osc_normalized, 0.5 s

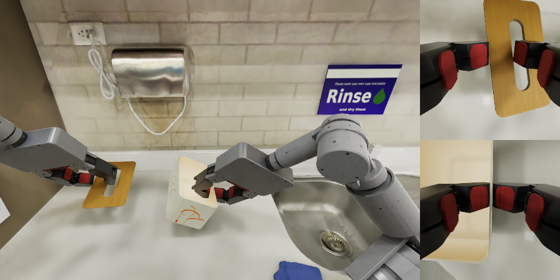R 646 7 86, 45 55 -71, 11 -82 -56, 1. L 695 386 110, 54 -16 -83, -6 -99 15, 19. Base. Camera 124 -1 547, 90 -1 -44, -2 -100 -1

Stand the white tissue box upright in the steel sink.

[-0.005, -0.182, -0.028, -0.037, 0.002, -0.010, 1.00, 0.000, 0.000, 0.000, 0.000, 0.000, 0.000, 0.80, 0.000, 0.000, 0.000]
